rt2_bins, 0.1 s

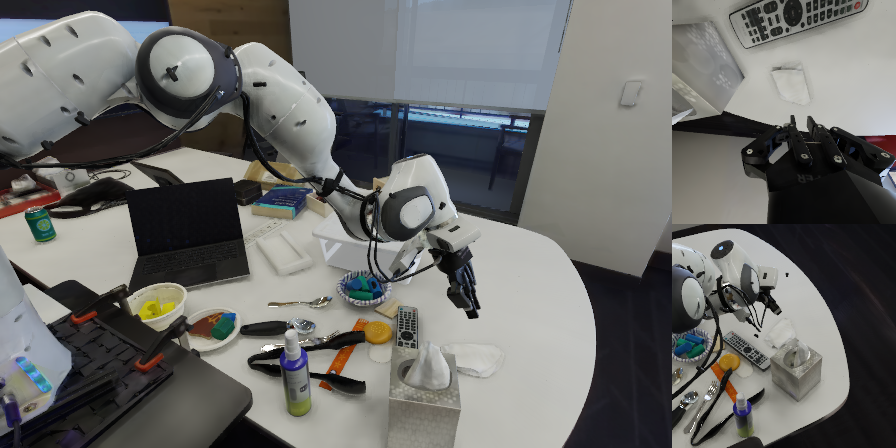R 582 -545 134, 4 -45 -89, 100 10 -1, 26. Camera -59 -620 646, 75 48 -46, 53 -85 -2

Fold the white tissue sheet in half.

0 128 128 128 128 128 128 178
